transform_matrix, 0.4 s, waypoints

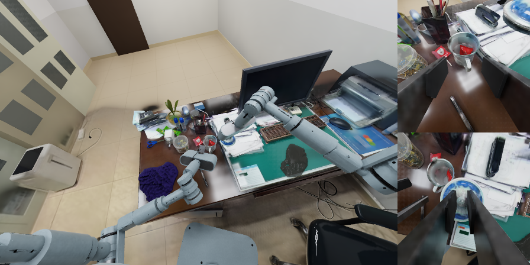R 674 15 175, 27 22 -94, 63 -78 0, 17. L 608 125 111, 74 -6 -67, -7 -100 1, 58. Base. Head 14 54. Camera 261 12 777, 56 22 -80, 21 -97 -12
right matrix: 0.731 0.629 0.265 0.674 0.590 -0.778 0.217 0.015 0.343 -0.002 -0.939 0.175; gripper: 0.017
left matrix: 0.665 -0.075 0.743 0.608 -0.043 -0.997 -0.062 0.125 0.745 0.009 -0.667 0.111; gripper: 0.058
base: 0.000 0.000 0.000
head: 0.248 0.948

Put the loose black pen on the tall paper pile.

right matrix: 0.723 0.640 0.261 0.695 0.603 -0.769 0.214 0.107 0.338 0.003 -0.941 0.155; gripper: 0.010
left matrix: 0.818 0.344 0.461 0.515 0.315 -0.939 0.141 0.125 0.481 0.029 -0.876 0.091; gripper: 0.036
base: 0.000 0.000 0.002
head: 0.247 0.945
